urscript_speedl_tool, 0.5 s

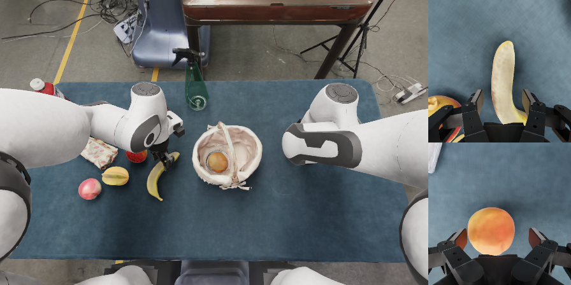R 278 786 310, 1 100 -2, 8 -2 -100, 85. L -213 805 274, -9 96 -26, 71 -12 -69, 54. Camera 852, -3 92 39, 100 3 0

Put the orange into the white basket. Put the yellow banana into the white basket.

speedl(in_tool([-0.001, 0.000, 0.021, 0.00, 0.00, 0.00]), a=5) # right
rq_move(1) # right
speedl(in_tool([0.001, -0.001, 0.023, 0.00, 0.00, 0.00]), a=5) # left
rq_move(93) # left
